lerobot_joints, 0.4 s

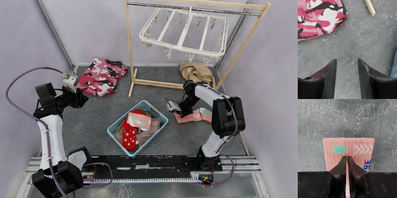R joints 10 97 65 -63 -24 -98, 264 -218 58, -16 39 -91, 95 30 -4, 2. L joints 24 53 52 -35 43 27, 278 312 237, 81 -39 -43, -43 -90 1, 32. Camera -193 1 891, 57 -2 -82, -1 -100 2
{"right_j1.pos": 9.7, "right_j2.pos": 97.3, "right_j3.pos": 65.1, "right_j4.pos": -63.0, "right_j5.pos": -24.0, "right_j6.pos": -97.5, "right_grip.pos": 3, "left_j1.pos": 24.2, "left_j2.pos": 52.9, "left_j3.pos": 51.8, "left_j4.pos": -35.2, "left_j5.pos": 43.1, "left_j6.pos": 26.9, "left_grip.pos": 37}

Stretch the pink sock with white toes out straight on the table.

{"right_j1.pos": -1.7, "right_j2.pos": 82.8, "right_j3.pos": 66.4, "right_j4.pos": -69.3, "right_j5.pos": -41.9, "right_j6.pos": -98.0, "right_grip.pos": 0, "left_j1.pos": 24.2, "left_j2.pos": 52.9, "left_j3.pos": 51.8, "left_j4.pos": -35.2, "left_j5.pos": 43.1, "left_j6.pos": 26.9, "left_grip.pos": 36}
